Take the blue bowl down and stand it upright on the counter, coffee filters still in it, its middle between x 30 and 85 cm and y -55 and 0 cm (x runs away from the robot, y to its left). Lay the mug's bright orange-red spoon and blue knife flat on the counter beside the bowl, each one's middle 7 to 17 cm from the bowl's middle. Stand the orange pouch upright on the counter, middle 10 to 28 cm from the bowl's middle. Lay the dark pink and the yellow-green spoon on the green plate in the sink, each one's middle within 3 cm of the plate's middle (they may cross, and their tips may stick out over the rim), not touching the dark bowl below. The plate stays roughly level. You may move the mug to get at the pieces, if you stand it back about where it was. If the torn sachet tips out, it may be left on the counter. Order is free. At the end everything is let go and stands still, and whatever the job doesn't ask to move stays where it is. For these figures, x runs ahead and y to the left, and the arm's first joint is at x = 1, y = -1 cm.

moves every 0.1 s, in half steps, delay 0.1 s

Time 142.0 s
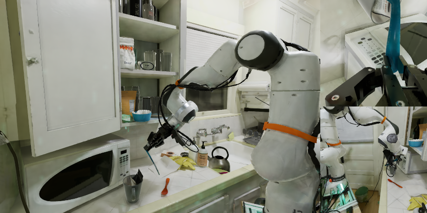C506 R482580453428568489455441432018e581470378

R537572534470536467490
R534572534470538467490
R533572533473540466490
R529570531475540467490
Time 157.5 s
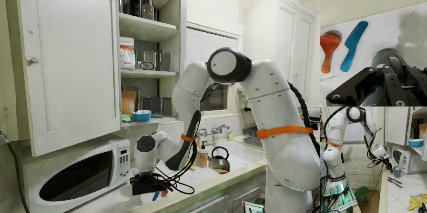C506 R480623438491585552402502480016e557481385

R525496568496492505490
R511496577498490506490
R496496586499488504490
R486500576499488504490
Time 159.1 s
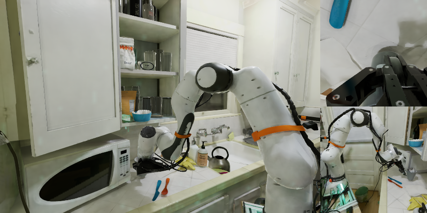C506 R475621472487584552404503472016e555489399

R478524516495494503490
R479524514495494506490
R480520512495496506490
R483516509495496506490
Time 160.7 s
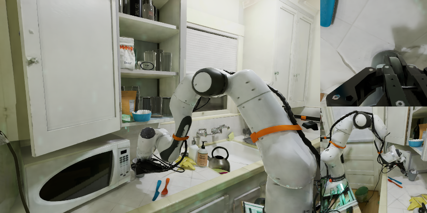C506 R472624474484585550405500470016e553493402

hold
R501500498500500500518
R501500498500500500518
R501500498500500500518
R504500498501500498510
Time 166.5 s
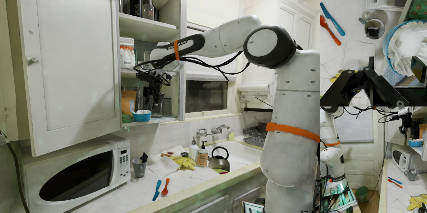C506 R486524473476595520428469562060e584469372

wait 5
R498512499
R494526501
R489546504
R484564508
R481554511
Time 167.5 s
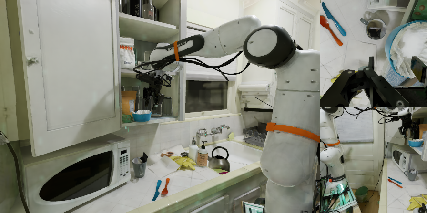C506 R486526472477595519427470562060e584469373

R482550514
R483542512
R483538512
R483538512
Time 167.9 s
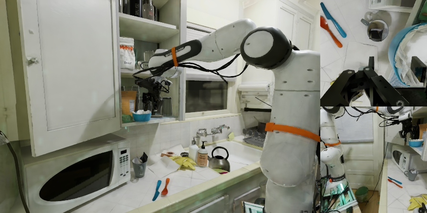C506 R484533473477596518427471562060e583469374

R484530510
R485522509
R489514507
R489510507504500501460
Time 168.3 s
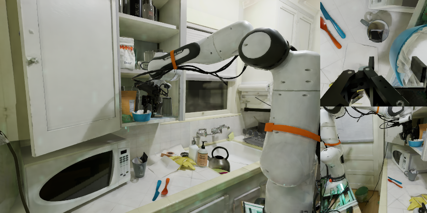C506 R483536474477596518427471562060e582470375

R492508504504502501460
R495506503503502500460
R499504502501502498460
R502500501501502498461
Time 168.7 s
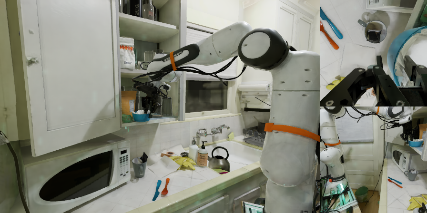C506 R482537474476595519427469561034e582470375

R502498501501502498470
R502498501501502498479
R502498501501500498488
R503500500501500498491
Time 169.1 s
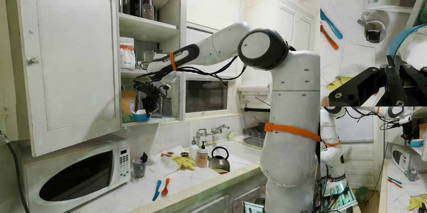C506 R482537475476595520428469562008e581470375

R503500500501500498491
R503500500500500500491
hold
hold
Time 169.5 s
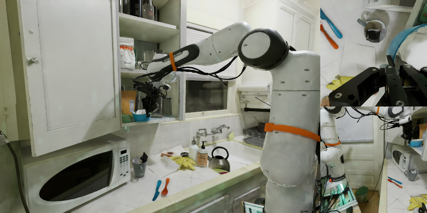C506 R482537475476595520428469562008e581470375

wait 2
R503494500
R503488500
R503474500
R503460500
R501462498
R502468497
R501478496
R501486496
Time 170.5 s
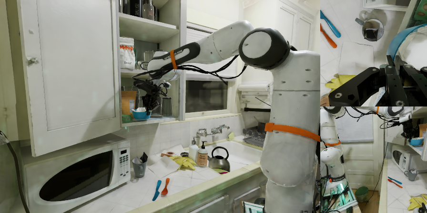C506 R482534475476595521428468562008e582469375

R500490497
R500494497
hold
hold
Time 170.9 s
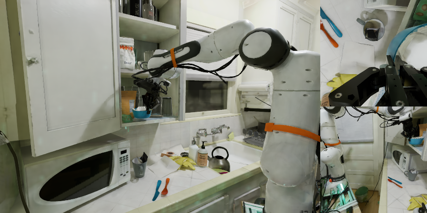C506 R483532475476595520428469562008e582469375

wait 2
R507502488
R517502475
R535502452
R554502431
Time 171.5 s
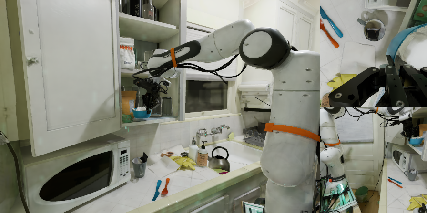C506 R483532474477595520428469562008e583469374

R562502421
R571512419499492502491
R576526420499484502491
R574534428499480502491
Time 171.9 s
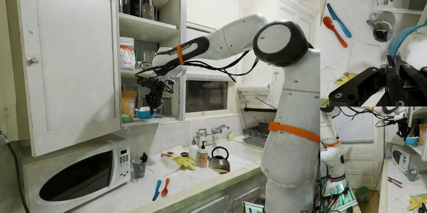C506 R490532465477595519426470561008e589468367

R572554447500470503491
R570568463502460504491
R563580481502452504491
R557586492502448507491
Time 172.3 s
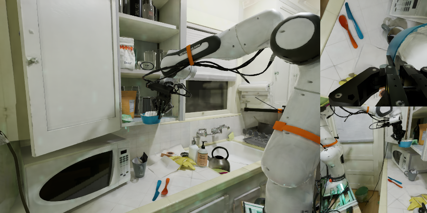C506 R500538458476596513417473549008e596467361

R552588498502446507491
R550586501502446507491
R549586503503446505491
R548586507503446505491
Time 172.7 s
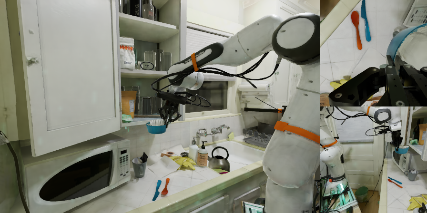C506 R509551458473596504407473525008e598467361

R531566506503462505491
R530568513505468504491
R530572516505472504491
R536580518505472504491
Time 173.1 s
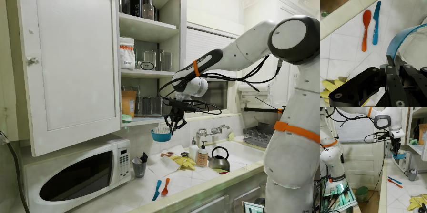C506 R516560459473596498404473505008e598467364

R541590522505478504491
R543596523505482504491
R541598522505484504491
R530574516503490502491
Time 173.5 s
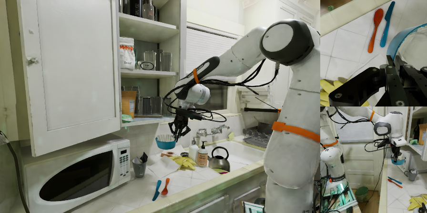C506 R522572462473596494404473494008e596467368

R530574516503492502491
R531576519506492502491
R537588521506492502491
R532574517506494502491
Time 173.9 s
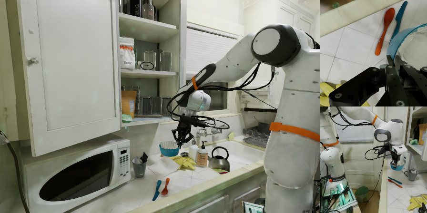C506 R526581463473596493404472489008e594468372

R535578517504494501491
R536580518504494501491
R541588522506492502491
R536574518506494502491
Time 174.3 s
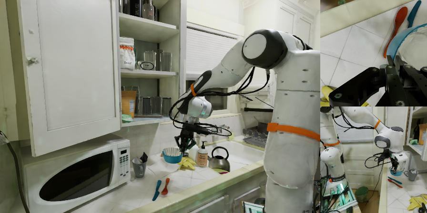C506 R531592466473596491405472485008e589469377

R540580521504496501491
R542582521506496499491
R548592523506494499491
R542576521506496499491
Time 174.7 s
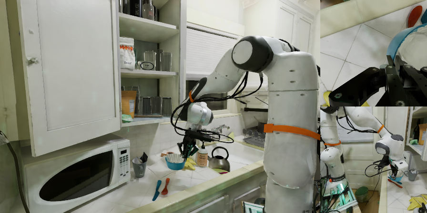C506 R535603467473596490406472482008e584471383

R539578518506496499491
R532574517
R526572518
R524566519
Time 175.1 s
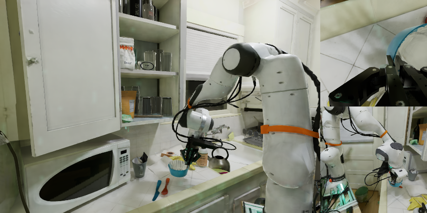C506 R540613468473596489407471479008e580474389

R518558516
R513550515
R510542513
R511536511
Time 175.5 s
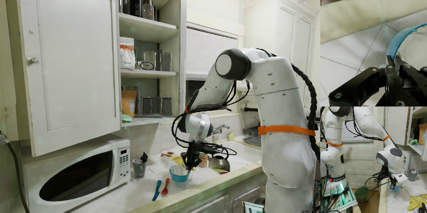C506 R541620469473596489407472479008e576476393

R511528511
R511526511
R511526511
R513528510
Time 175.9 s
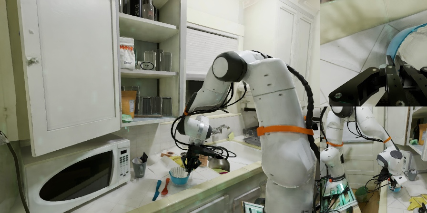C506 R541623469473596489407472478008e574478395

R513526510
R514522508
R513516510
R513512510
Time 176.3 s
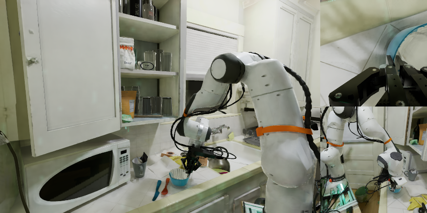C506 R541626469473596489407472478008e573479396

R513510510
R514510508
R513508505
R510506500
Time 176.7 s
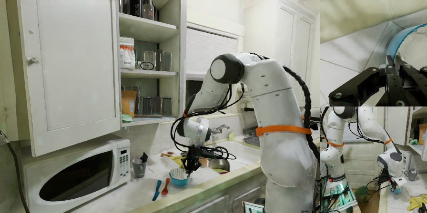C506 R541626471473596491406472479008e573479397

R505504497
R502500494
R499498494
R501498496
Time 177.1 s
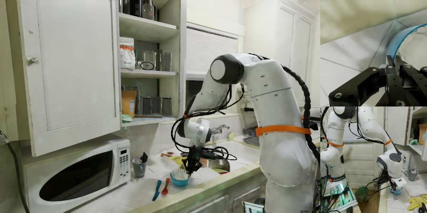C506 R542627471473596492406472479008e573479398

R501498496
R501498496
R501498496
R501498496
R501498496
R501498496
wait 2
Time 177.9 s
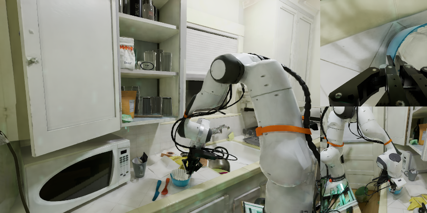C506 R542627470474596492406472479008e573479398

hold
R498496503
R498498503
R498498503500498500539
R498498503500498500539
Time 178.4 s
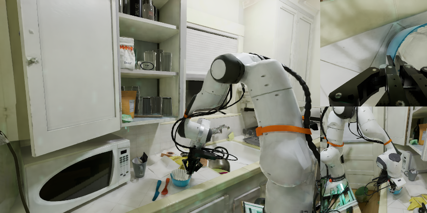C506 R542627470473596492406472479009e573479397

R498498503500498500538
R499498502500500500529
R499500502498500499520
R499500502498500499512
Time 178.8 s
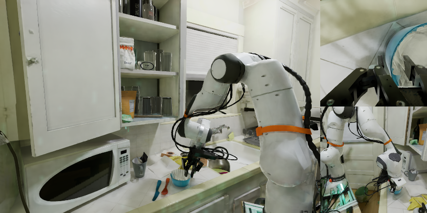C506 R542627470473596492406472478040e573479397

hold
hold
hold
hold
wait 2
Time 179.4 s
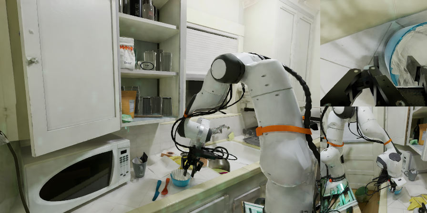C506 R542627471473596492407472478048e573479397

hold
hold
R507484501
R512466501
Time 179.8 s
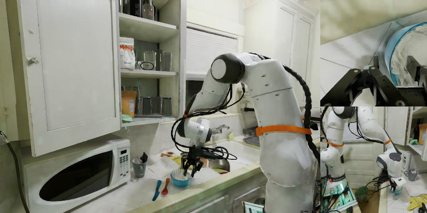C506 R542627471474596492406473478048e574479397

R518420506498502503500
R521378506495504506500
R508348503486512517500
R496334499477518526500
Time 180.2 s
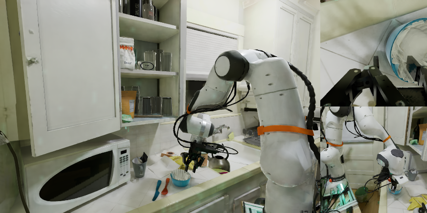C506 R545618472474596489406472480048e578476394

R484336498471524531500
R483346499468526531500
R479356501467526533500
R473364502467528533500
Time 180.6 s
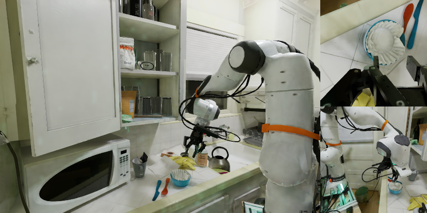C506 R543594472460589480409458496048e587471386

R465368506466530534500
R461372505464530536500
R458376505464530536505
R457378507464530536505
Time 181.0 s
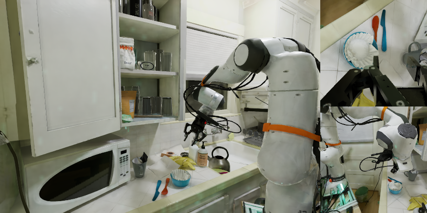C506 R540575472444578471417447517048e591470384

R455382505464530533511
R453384504464530533508
R452388503464530533513
R452390500464532533507
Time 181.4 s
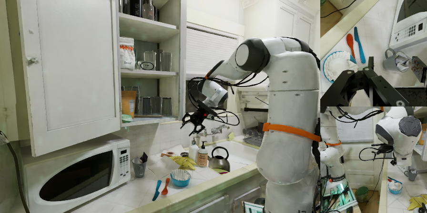C506 R535559472429562467430441540062e592470383

R453396501464532533513
R453398501464534533507
R453402504463534532513
R455408503461536530507
